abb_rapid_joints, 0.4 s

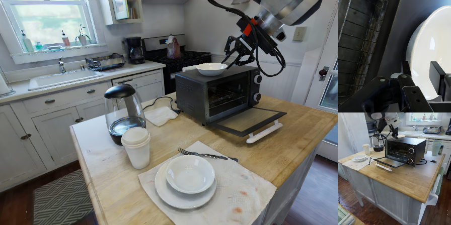R joints -8 14 -7 -115 55 157 16, 700 -158 254, 63 16 -76, 74 19 65, 29. Camera 298 463 407, 71 -53 -46, -63 -78 -7
MoveAbsJ [-7.8,14.3,-6.9,-114.8,55.4,156.5,15.6], vmax, fine, tool0;
g_MoveTo 28.6;

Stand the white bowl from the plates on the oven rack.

MoveAbsJ [-7.0,-2.3,-4.4,-134.4,61.4,150.3,-2.5], vmax, fine, tool0;
g_MoveTo 27.9;
